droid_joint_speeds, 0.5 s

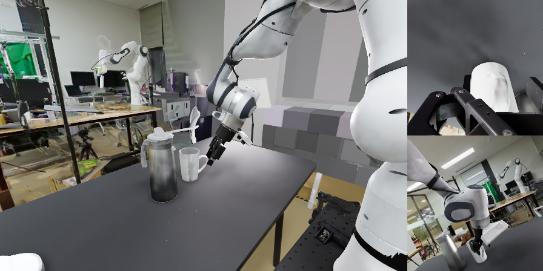R joints -24 26 9 -124 54 149 -118, 580 -99 80, 30 40 -87, -80 60 0, 70. Camera 20 426 430, 71 -63 -30, -66 -75 0

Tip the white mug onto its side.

[0.03, 0.03, 0.01, 0.03, 0.01, 0.03, 0.02, 0.20]
